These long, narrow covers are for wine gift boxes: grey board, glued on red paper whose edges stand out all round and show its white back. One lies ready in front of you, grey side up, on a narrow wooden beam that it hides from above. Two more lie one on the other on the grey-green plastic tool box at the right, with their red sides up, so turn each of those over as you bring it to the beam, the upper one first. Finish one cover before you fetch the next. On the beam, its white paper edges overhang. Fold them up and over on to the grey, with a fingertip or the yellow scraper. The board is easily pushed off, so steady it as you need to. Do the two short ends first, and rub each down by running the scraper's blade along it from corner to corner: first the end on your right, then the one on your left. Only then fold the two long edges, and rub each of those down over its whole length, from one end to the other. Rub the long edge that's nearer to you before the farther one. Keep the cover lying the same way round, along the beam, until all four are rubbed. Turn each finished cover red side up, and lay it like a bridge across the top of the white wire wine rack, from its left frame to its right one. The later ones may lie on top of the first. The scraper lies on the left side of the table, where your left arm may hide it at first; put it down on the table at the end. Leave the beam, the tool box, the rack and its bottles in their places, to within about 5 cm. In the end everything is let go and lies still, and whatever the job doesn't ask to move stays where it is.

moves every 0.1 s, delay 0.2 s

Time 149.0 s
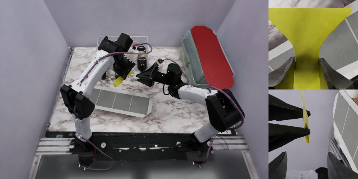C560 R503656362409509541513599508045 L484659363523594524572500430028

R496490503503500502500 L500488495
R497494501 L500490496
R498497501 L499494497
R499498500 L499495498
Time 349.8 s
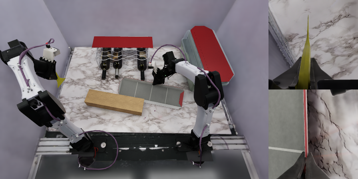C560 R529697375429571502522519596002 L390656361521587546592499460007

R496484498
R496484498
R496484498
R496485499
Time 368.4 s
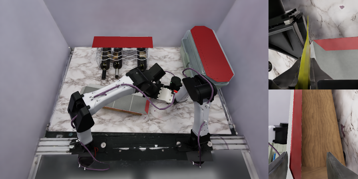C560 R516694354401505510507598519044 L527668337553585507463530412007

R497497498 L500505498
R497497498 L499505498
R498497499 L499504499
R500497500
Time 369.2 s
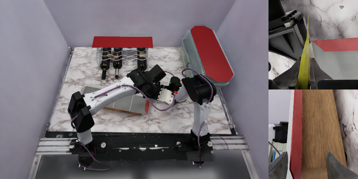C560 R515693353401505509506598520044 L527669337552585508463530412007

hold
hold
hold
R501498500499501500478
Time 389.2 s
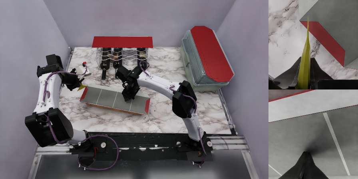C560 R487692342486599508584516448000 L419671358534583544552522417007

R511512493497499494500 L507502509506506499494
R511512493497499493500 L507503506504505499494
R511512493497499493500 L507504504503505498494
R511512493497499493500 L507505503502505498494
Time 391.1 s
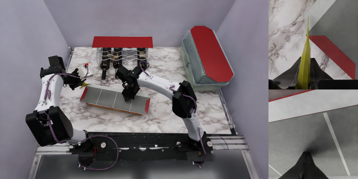C560 R487692342486599508584516448000 L421676361539580545546526415007

R511511493497499494500 L498513495497498500494
R511512493497499493500 L498515492495498500494
R511512493497499493500 L497516486493497500494
R511512493497499493500 L496517482493497500494
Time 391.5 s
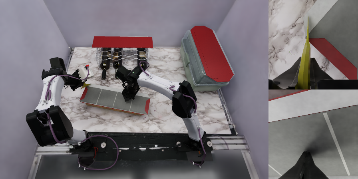C560 R487692342486599508584516448000 L421677362539579547546528415007

R511512493497499493500 L493517471492497500494
R511512493497499493500 L492517460492497500494
R511512493497499493500 L491516451491497500494
R511512493497500493500 L490515444489496500494
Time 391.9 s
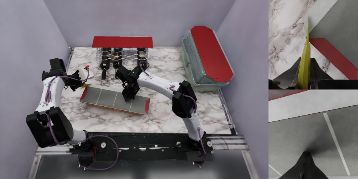C560 R487692342486599508584516448000 L421677361539578549544531416007

R511512493497499493500 L491514442488496500494
R511512493497499493500 L493514442488497499494
R511511493497499494500 L495513442488498499494
R510511493497500494500 L497513441488498498494
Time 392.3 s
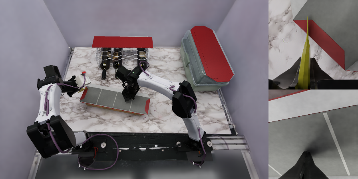C560 R487692342486599508584516448000 L417677351537578550545532417007

R510511493497499494500 L499512446489499498494
R511512493497499494500 L502512452489499497494
R511511493497499494500 L504512459489500497494
R511512493497499494500 L505512464489500497494
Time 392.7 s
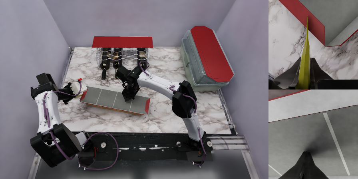C560 R487692342486599508584516448000 L414677341535579550546532417007

R510511493497499494500 L506510469491500497494
R511511493497500494500 L506508472492499496494
R510511493497500494500 L507497477494499496494
R510512493497499494500 L507487481497500496494
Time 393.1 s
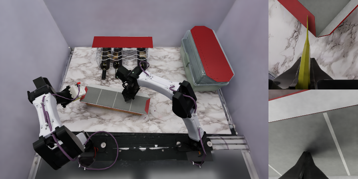C560 R487692342486599508584516448000 L413677337536579550544532416007

R510511493497499494500 L509482486497500496494
R511511493497499494500 L510477492497499497494
R511512493497499494500 L517475507496498497494
R510512493497499494500 L523477518494497497494
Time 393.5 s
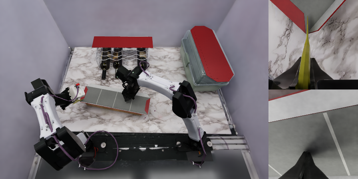C560 R487692342486599508584516448000 L414675334538580547545529415007

R511512493497499494500 L522484517493496497494
R510511493497500494500 L518493520490493497494
R511511493497499494500 L515498523490490499494
R511512493497499494500 L517498531490490500494
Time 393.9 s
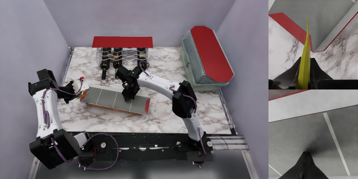C560 R487692342486599508584516448000 L423669340543579543542524412007

R510511493497499494500 L512497527493491501494
R510511493497499494500 L510496529493489501494
R511512493497499494500 L511495530493489502494
R510511493497499494500 L516495536493490502494
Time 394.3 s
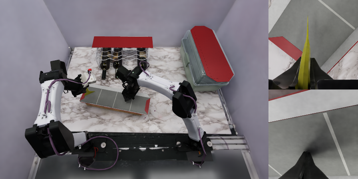C560 R487692342486599508584516448000 L431671348545582536544515411007

R511511493497500494500 L513495529495491502494
R510511493497499494500 L511496529495490501494
R510512493497499494500 L512495530494490501494
R510511493497499494500 L517494537494491501494
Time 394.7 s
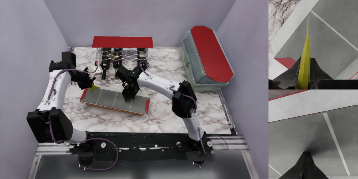C560 R487692342486599508584516448000 L438671357545584531546508412007

R511512493497500494500 L514496529495493501494
R510511493497499494500 L512497524494492502494
R511512493497499494500 L508495521495492502494
R510511493497500494500 L510493523495493502494
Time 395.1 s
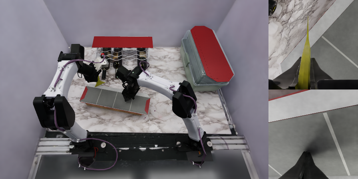C560 R487692342486599508584516448000 L445672367546585527548502412007

R511511493497499494500 L509496518495493502494
R510511493497499494500 L505498512494493502494
R511511493497500494500 L502497506495494503494
R510511493497499494500 L500496506496494503494
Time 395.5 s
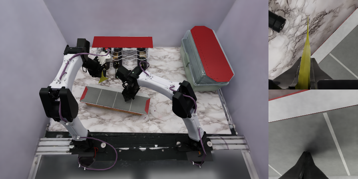C560 R487692342486599508584516448000 L450671375546585525550499413007

R510512493497499494500 L500496505497495503494
R510511493497500494500 L500496505497495503494
R510511493497499494500 L500496505497495503494
R510511493497499494500 L500496506497495503494
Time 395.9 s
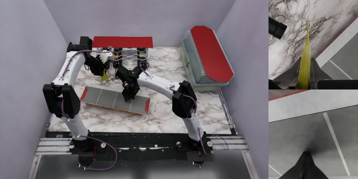C560 R487692342486599508584516448000 L452671377546586524551496414007

R510511493497499494500 L499496504497496503494
R511511493497500494500 L497497502497496503494
R510511493497499494500 L495497499498496503494
R510512493497499494500 L494496498498496503494
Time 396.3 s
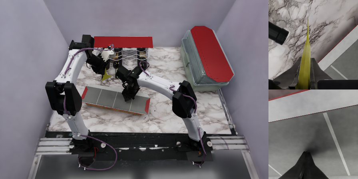C560 R487692342486599508584516448000 L453671379546586523551495414007

R510512493497499494500 L494496498499496503494
R511512493497500494500 L494496499499496503494
R511511493497500494500 L495496499499497503494
R510511493497499494500 L496496500500498502494
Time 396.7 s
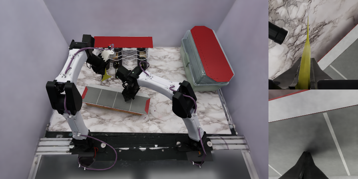C560 R487692342486599508584516448000 L453672379545586522553494415007

R510511493497499494500 L497498500
R510512493497499494500
R510511493497499494500
R510511493497499494500
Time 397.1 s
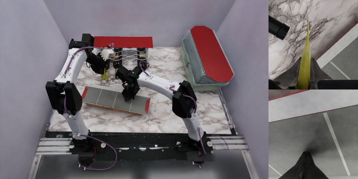C560 R487692342486599508584516448000 L452670379543587523554495416007

R511511493497499494500
R510511493497500494500
R511512493497499494500 L501515500500500500494
R511512493497499494500 L501530501499500501494
R510511493497499494500 L501529501
R511512493497500494500 L501530503
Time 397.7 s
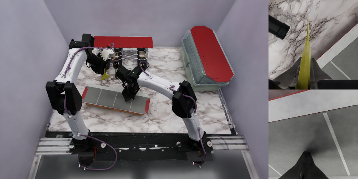C560 R487692342486599508584516448000 L452674378543588521554494416007

R510511493497500494500 L502529506504500500494
R511511493497499494500 L502528500503500500494
R510511493497499494500 L501521495503500500494
R511512493497500494500 L500505493505501500494
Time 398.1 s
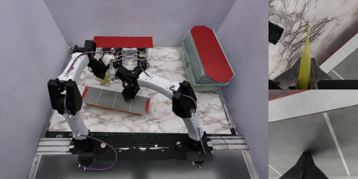C560 R487692342486599508584516448000 L451685377542589518555491417007

R511511493497500494500 L500496489507501500494
R510511493497499494500 L499487489507501499494
R510511493497499494500 L499482491507501499494
R510511493497500494500 L500475496507501499494
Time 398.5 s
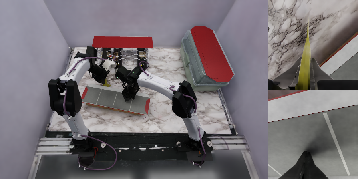C560 R487692342486599508584516448000 L451688372542589518555491417007

R511512493497499494500 L500473496506501499494
R511511493497499494500 L500470495506501499494
R510511493497499494500 L500466494508501499494
R510512493497499494500 L500467492509501498494
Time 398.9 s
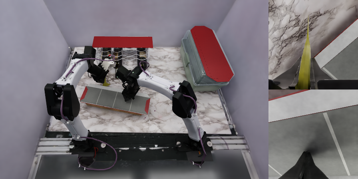C560 R487692342486599508584516448000 L450684371542588521555494417007

R510511493497499494500 L499470488510501498494
R510511493497499494500 L498479483510501498494
R510512493497499494500 L497490477508502498494
R510512493497499494500 L496498477507502498494
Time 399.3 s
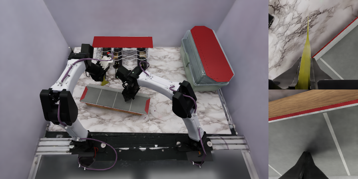C560 R487692342486599508584516448000 L450675369542586529555501417007

R511511493497500494500 L496501476505501498494
R511511493497500494500 L496505476502501498494
R511511493497500494500 L497507478
R510512493497500494500 L498505485
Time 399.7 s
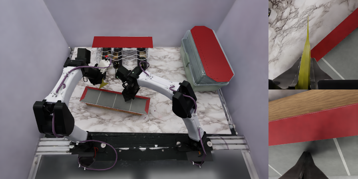C560 R487692342486599508584516448000 L449675362543584534555505417007

R510511493497500494500 L499504490502502498494
R511511493497500494500 L499493493501502498494
R510511493497499494500 L500483495
R510512493497499494500 L500472496
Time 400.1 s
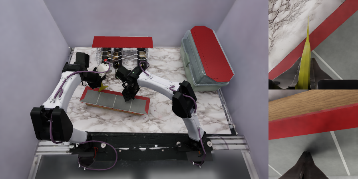C560 R487692342486599508584516448000 L448676359543584534555506417007

R510512493497500494500 L501462498502502498494
R511512493497500494500 L499470493502502498494
R510511493497500494500 L498484485501502498494
R510511493497499494500 L494495469500502498494
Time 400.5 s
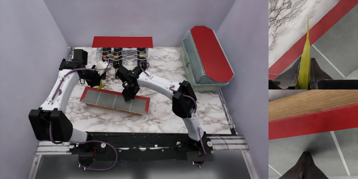C560 R487692342486599508584516448000 L448667359543583535556506417007

R510512493497499494500 L492496459501503498494
R510511493497500494500 L493498462501503498494
R510511493497500494500 L494499461501504498494
R511512493497500494500 L494502460500504498494
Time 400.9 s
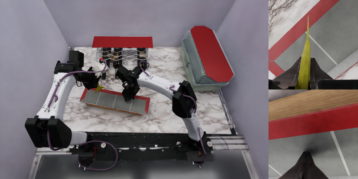C560 R487692342486599508584516448000 L445666350542584535557506418007

R510511493497499494500 L493506457499504498494
R510512493497499494500 L492504454500504497494
R510511493497500494500 L493502453500504497494
R511511493497500494500 L495504455500505497494
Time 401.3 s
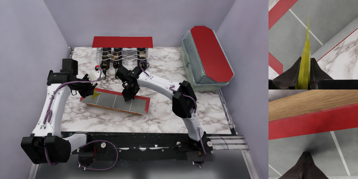C560 R487692342486599508584516448000 L441666339541584536557507418007

R510511493497500494500 L496508455499505497494
R510512493497499494500 L497512455499506497494
R510511493497499494500 L499514463498505497494
R510511493497500494500 L502514473498506497494
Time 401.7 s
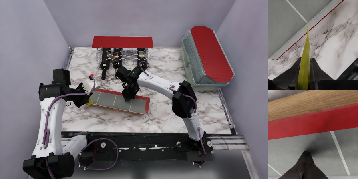C560 R487692342486599508584516448000 L437666326540583537558508419007

R510511493497500494500 L506522486499506496494
R510511493497499494500 L506533494499505496494
R511512493497499494500 L507533501499504496494
R511512493497500494500 L506525510501504497494
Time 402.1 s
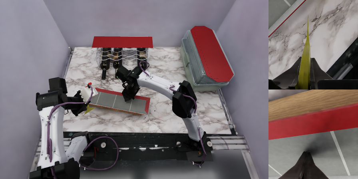C560 R487692342486599508584516448000 L436672319542585533557505418007

R510511493497500494500 L506510520503503498494
R510512493497499494500 L507504523501503498494
R510511493497499494500 L507499521
R510511493497499494500 L505495519
